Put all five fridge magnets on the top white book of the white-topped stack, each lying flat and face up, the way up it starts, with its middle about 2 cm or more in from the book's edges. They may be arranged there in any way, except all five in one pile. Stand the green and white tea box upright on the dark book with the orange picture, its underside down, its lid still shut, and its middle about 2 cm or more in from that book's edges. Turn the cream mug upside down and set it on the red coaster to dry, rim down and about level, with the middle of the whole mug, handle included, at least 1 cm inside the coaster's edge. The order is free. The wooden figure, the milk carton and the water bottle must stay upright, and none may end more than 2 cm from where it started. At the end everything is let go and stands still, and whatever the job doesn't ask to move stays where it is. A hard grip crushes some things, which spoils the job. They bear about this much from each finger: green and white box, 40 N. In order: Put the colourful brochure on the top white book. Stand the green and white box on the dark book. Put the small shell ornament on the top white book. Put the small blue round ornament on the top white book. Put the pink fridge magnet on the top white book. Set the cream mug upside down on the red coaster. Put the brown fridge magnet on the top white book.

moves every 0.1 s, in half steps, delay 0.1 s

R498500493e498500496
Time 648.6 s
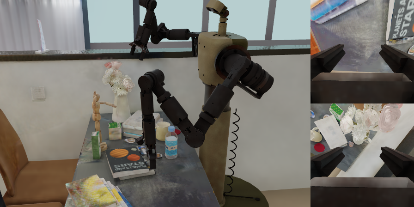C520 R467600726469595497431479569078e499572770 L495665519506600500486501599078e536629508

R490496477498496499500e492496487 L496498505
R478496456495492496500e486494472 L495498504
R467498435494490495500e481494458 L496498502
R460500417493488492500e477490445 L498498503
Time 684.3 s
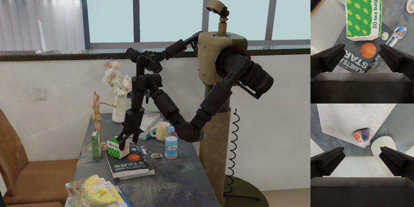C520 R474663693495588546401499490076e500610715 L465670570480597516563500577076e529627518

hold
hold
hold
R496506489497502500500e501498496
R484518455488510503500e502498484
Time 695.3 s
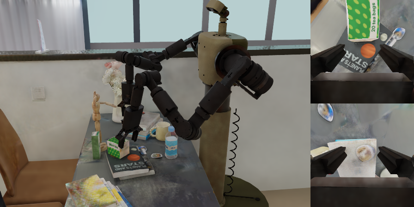C520 R463667652498600497409500541074e499607710 L465670570480597516563500577076e527625519

R502492494
hold
hold
hold
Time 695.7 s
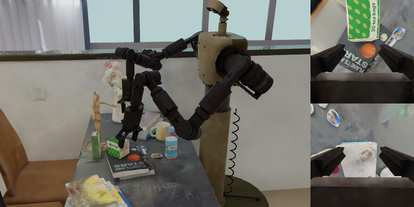C520 R463665650498600496409500541076e500606707 L465670570480597516563500577076e527625519

R503518482e507510490
R516560439494500505500e526536472
R535600391487500508500e549566455
R557618362481500508500e570576440
R573606352478498509500e578572441
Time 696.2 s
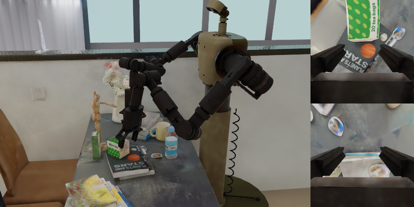C520 R470684630493599488409499542076e508615700 L465670570480597516563500577076e527625519

R571582370481498505500e572554449
R549544412485498504500e548530466
R523516467e520512487
R505504494
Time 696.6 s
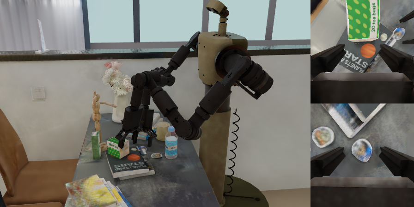C520 R481696611491597478409501540076e519624692 L465670570480597516563500577076e527625519

hold
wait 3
R498502499
R498504499
R498506499
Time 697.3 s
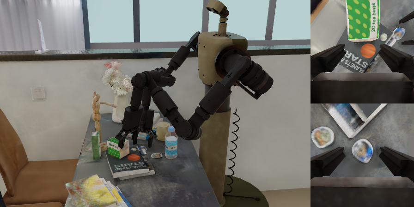C520 R481696611491597478409500541076e519624693 L465670570480597516563500577076e527625519

R498506499e488488503
R500504497e485486504
R498502496
R498504499
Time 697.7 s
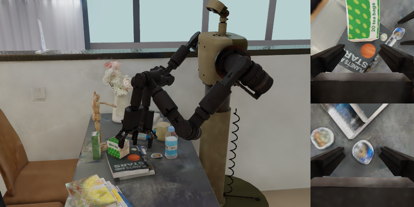C520 R480697610491597478409501541076e518623693 L465670570480597516563500577076e527625519

R498504499
R500504497
R500504497
R498504499e489488502
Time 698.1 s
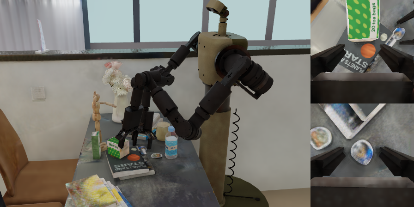C520 R480698611491597478409501541076e518622693 L465670570480597516563500577076e527625519

R498504499e488488503
R498504499
R498506499
R500506500
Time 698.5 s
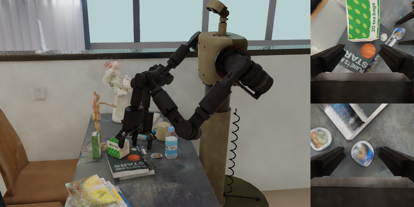C520 R480698610491597478409501541076e516621693 L465670570480597516563500577076e527625519

R500504500
R498504499
R498504499e493490500
R498504499e492488501
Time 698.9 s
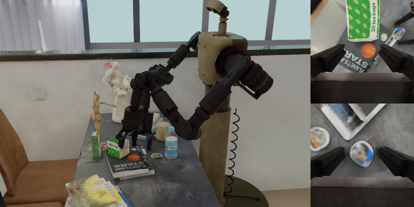C520 R480700610491597478409501541076e516621693 L465670570480597516563500577076e527625519

R500506500
R500504500
R500504500
R498504499
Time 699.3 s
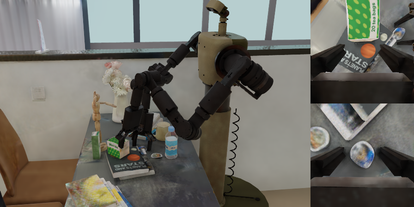C520 R480700610491597477409501541076e516620694 L465670570480597516563500577076e527625519

R500504500
R500506500
R500506500
R500500500
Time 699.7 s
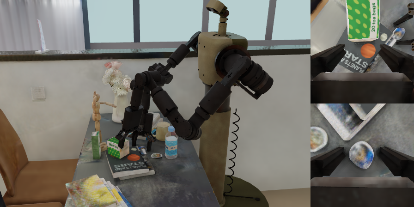C520 R479700610490597477409500541076e516620694 L465670570480597516563500577076e527625519

R500500500
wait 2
R500494500500500500495
R500488500500500500495
R500490500500500500495
R500494500500500500492
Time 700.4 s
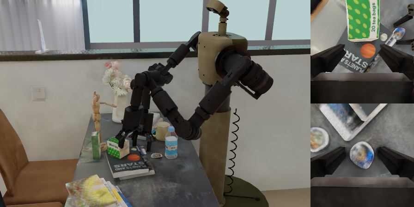C520 R480700609490597477409500541071e516620694 L465670570480597516563500577076e527625519

R500496500500500500492
R500498500500500500492
R500500500500500500492
R500500500500500500492e493494502
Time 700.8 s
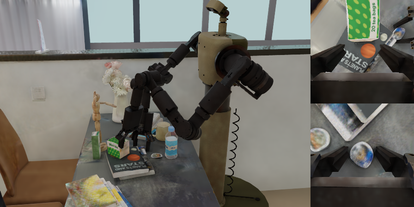C520 R479699610490597477409500541060e515620694 L465670570480597516563500577076e527625519

R500500500500500500492e493494502
R498498499500500500492
R500500500500500500495
R500500500500500500495
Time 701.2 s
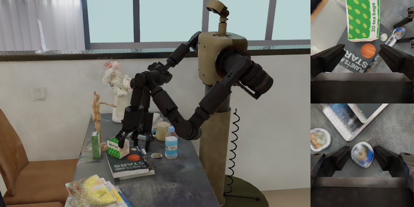C520 R480698609490597478409500540056e514619694 L465670570480597516563500577076e527625519

R502474501500500500506
R501450506
R505424516
R509402522
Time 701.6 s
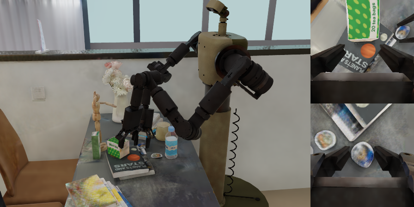C520 R480691610490597477409500540056e513618695 L465670570480597516563500577076e527625519

R509396522
R509398524
R505444514
R499488502e490486507
